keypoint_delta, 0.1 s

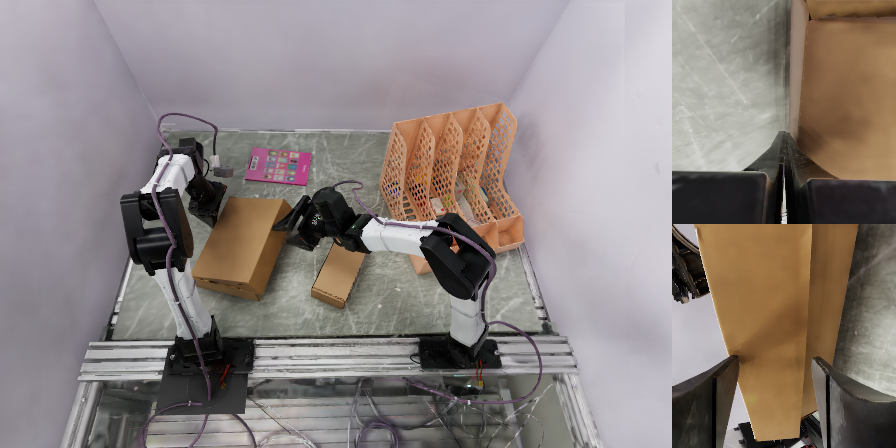R -102 847 478, -75 54 39, 52 84 -17, 60. L -307 894 532, 16 98 8, 96 -13 -26, 0. Camera 949, 3 86 51, 100 -4 0

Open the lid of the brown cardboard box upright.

R489495501492424503458452521 L501500498507499500507500500
